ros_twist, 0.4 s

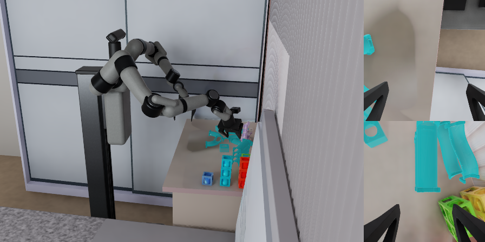R 565 -61 165, 28 38 -88, 91 -41 11, 60. L 296 175 159, -3 0 -100, -100 0 3, 89. Camera 480 -1755 855, -9 93 -34, 100 10 0

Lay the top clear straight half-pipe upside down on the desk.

right_twist: {linear: {x: 0.072, y: 0.052, z: -0.063}, angular: {x: 0.05, y: -0.02, z: -0.05}}
right_gripper: {position: 0.060}
left_twist: {linear: {x: 0.000, y: 0.000, z: 0.000}, angular: {x: 0.00, y: 0.00, z: 0.00}}
left_gripper: {position: 0.089}
